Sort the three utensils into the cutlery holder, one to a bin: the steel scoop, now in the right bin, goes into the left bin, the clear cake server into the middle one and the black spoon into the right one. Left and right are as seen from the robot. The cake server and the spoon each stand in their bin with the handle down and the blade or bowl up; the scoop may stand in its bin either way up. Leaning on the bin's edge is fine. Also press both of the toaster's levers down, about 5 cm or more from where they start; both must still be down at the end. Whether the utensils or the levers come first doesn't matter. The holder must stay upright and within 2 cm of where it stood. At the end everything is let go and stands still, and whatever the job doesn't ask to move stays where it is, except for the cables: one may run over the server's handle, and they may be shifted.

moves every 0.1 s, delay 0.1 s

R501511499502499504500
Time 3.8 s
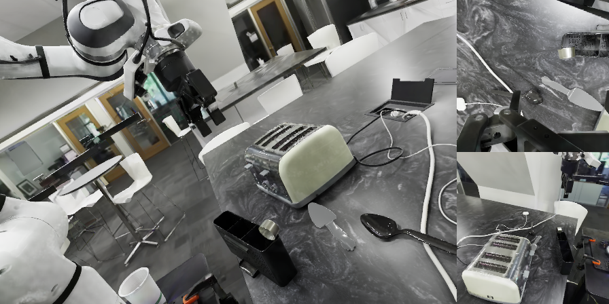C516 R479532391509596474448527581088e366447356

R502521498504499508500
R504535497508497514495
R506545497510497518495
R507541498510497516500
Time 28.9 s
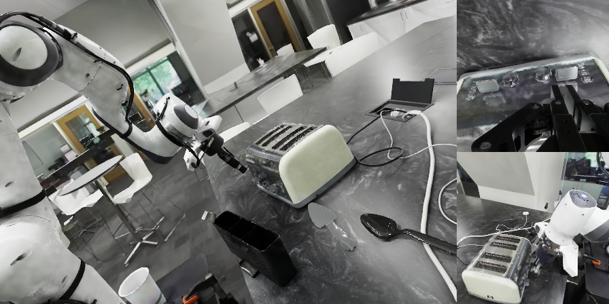C516 R468590475529595510478497598012e412456386

R489486451498520502505
R489484449499521502506
R488483446499523502506
R489484454499519502500
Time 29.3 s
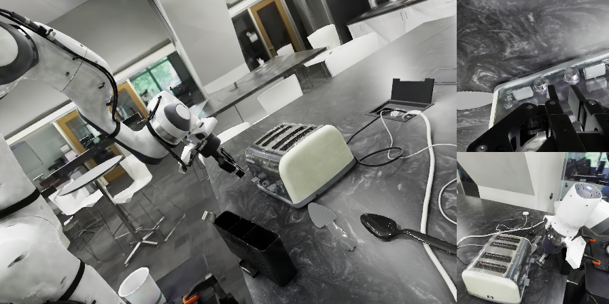C516 R466587464528596505498496600022e406452381

R490483450499521501506
R491483446499524501506
R491486454499519501505
R494487450499521501505
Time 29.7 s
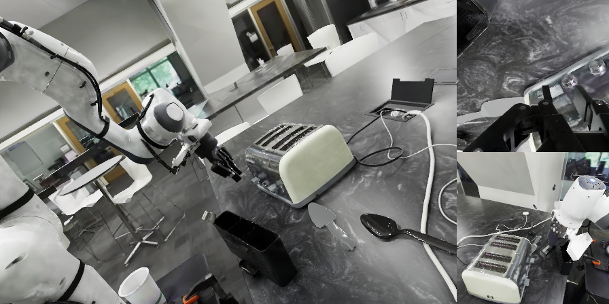C516 R465584453527596500517495598031e400449377

R495488447499524502505
R500492443499528502509
R503494442500529502505
R509499444500530503507
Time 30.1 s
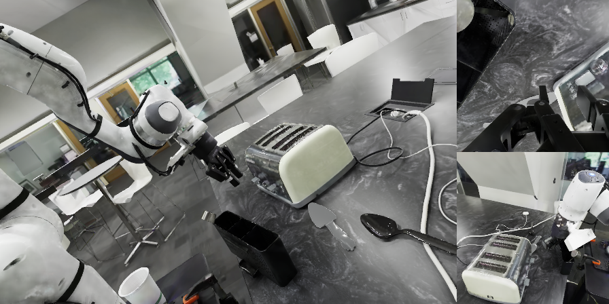C516 R466582442525597495539495592039e395447373

R512504446500530503500
R518510451500529503505
R522515457500528503500
R517516468500523503500
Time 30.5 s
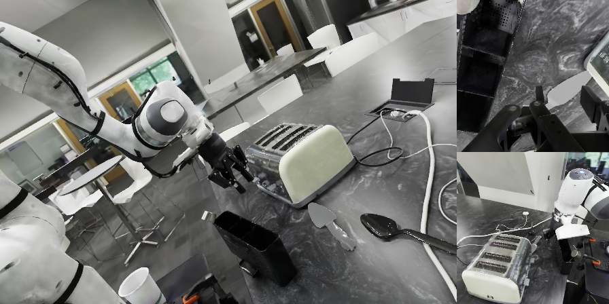C516 R473584428521597489563495577045e395447371

R521521474500520503500
R527524480500519503500
R532526482500519503500
R536529482500520503500
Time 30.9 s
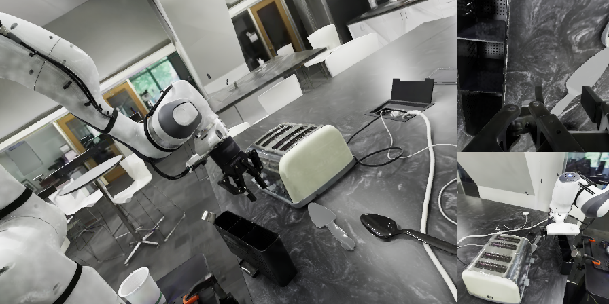C516 R479589420516598486578496563046e401448371

R538530483500520503500
R539531484500520503500
R539531484500519502500
R539531484500519502500
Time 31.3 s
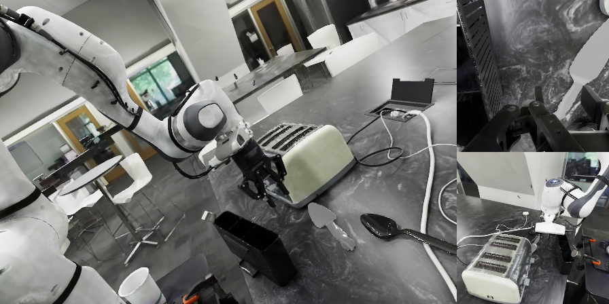C516 R490597415511598484589497546046e414452374

R536529485500518502500
R527522490500514502500
R523518492500512502500
R519514494501511502500
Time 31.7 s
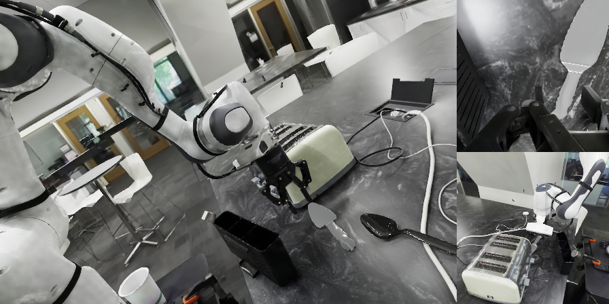C516 R499605410508598483595498531046e424458375

R517512493501510502500
R514510493500509502500
R511509494500508503500
R508507496501508503500
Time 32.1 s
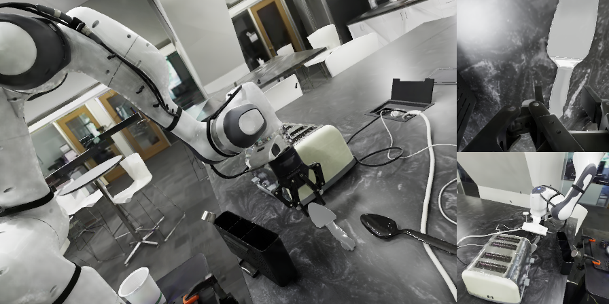C516 R505609408507598483597497524046e430462376

R506506497501507503500
R504505497501507503500
R504504497501507503500
R503504497501507503500
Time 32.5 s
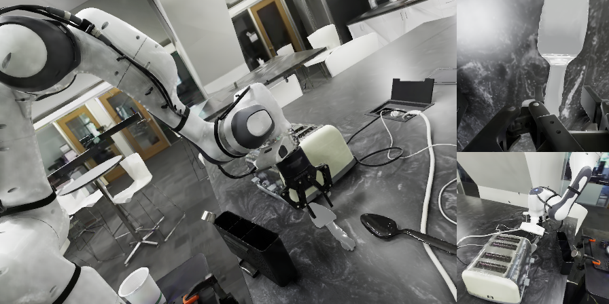C516 R508611406506598483598497519046e433464376

R501502498501505503500
R498501499501504503500
R496500500501504503500
R495499500501503503500
